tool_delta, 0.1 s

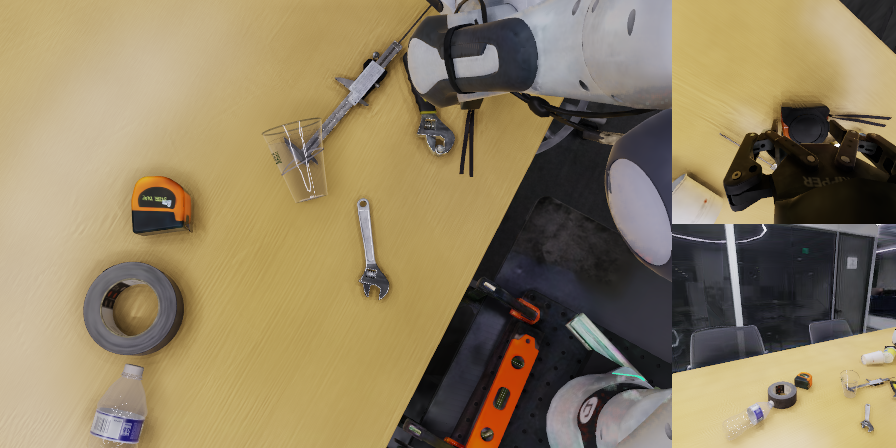R 190 988 436, 0 100 0, 5 0 -100, 84. Camera 1000, 0 98 20, 100 0 0

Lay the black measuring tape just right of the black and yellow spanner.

R501500494500500500501
